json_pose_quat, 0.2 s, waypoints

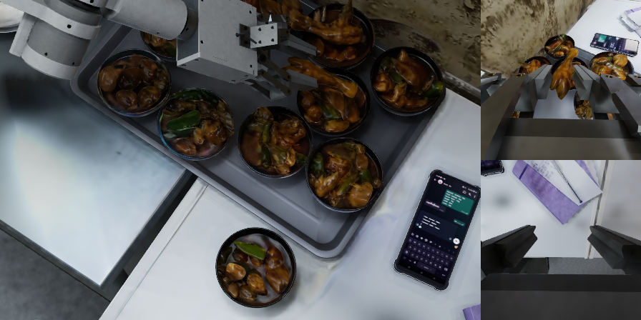R 406 -474 178, 3 1 -100, 0 -100 -1, 74. L 671 19 140, 46 -55 -69, -83 -55 -12, 32. Camera 236 -162 1043, 29 19 -94, 55 -84 0
{"right": {"position": [0.406, -0.474, 0.178], "rotation": [0.006, -1.000, -0.002, -0.014], "gripper": 0.074}, "left": {"position": [0.671, 0.019, 0.140], "rotation": [0.134, 0.800, -0.456, 0.367], "gripper": 0.032}}

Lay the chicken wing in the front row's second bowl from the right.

{"right": {"position": [0.405, -0.474, 0.178], "rotation": [0.005, -1.000, -0.002, -0.014]}, "left": {"position": [0.659, 0.021, 0.139], "rotation": [0.126, 0.807, -0.446, 0.367], "gripper": 0.029}}
